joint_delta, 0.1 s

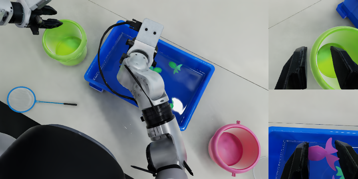R joints -61 4 29 26 63 36 -55, 386 54 104, 73 13 -67, 7 -99 -12, 36. L joints -41 74 -28 27 -43 25 -51, 338 295 121, 55 -40 -73, -58 -82 1, 33. Camera 111 -44 744, 22 11 -97, 44 -90 0

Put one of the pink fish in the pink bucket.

R497496489490504500486495 L497503505502495502496501
